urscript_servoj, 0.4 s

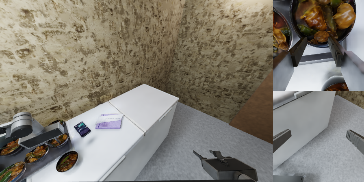R joints 64 -69 -70 -139 29 65 2, 390 -390 103, 77 2 -64, 3 -100 0, 92. L joints -119 -19 143 -121 -52 79 -83, 464 540 76, 16 11 -98, 56 -83 -1, 35. Torso joints 655. Base. Camera 136 -1 679, 86 0 -52, -1 -100 -1
servoj([1.1131, -1.2124, -1.2140, -2.4239, 0.4991, 1.1370, 0.0275]) # right
rq_move(0) # right
servoj([-2.0817, -0.3396, 2.5028, -2.1172, -0.9118, 1.3853, -1.4469]) # left
rq_move(159) # left
set_torso([0.655])
set_base([0.000, 0.000, 0.0000])

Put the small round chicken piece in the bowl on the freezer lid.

servoj([-2.0990, -0.3633, 2.5017, -2.0873, -0.9276, 1.3941, -1.4139]) # left
rq_move(158) # left
set_base([0.000, 0.000, -0.0005])
